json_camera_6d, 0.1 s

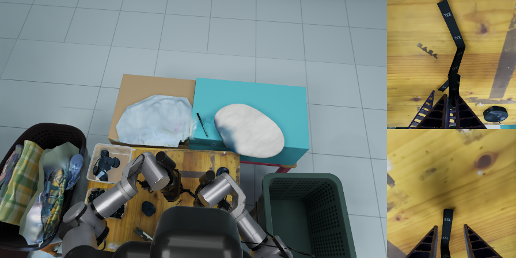R 21 291 1251, -14 35 93, -48 80 -37, 30. L -49 248 1215, 26 41 87, 5 -91 42, 11. Camera 1286, 0 -42 -91
{"right": {"position": [0.021, 0.291, 1.251], "rotation": [0.868, 0.494, -0.052, -0.476, 0.797, -0.371], "gripper": 0.030}, "left": {"position": [-0.049, 0.248, 1.215], "rotation": [-0.964, 0.065, 0.259, 0.050, -0.908, 0.415], "gripper": 0.011}}

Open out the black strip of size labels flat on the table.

{"right": {"position": [0.016, 0.294, 1.258], "rotation": [0.855, 0.514, -0.071, -0.502, 0.783, -0.367], "gripper": 0.030}, "left": {"position": [-0.049, 0.248, 1.215], "rotation": [-0.963, 0.064, 0.260, 0.052, -0.908, 0.417], "gripper": 0.000}}
